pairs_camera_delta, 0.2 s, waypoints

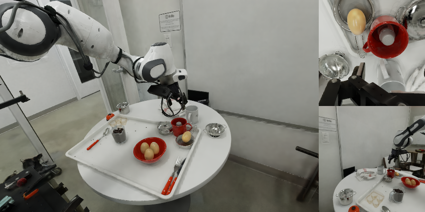R 95 8 838, 29 77 56, -68 -25 69, 85. Camera 585, -14 -88 -46

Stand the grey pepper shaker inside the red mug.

done
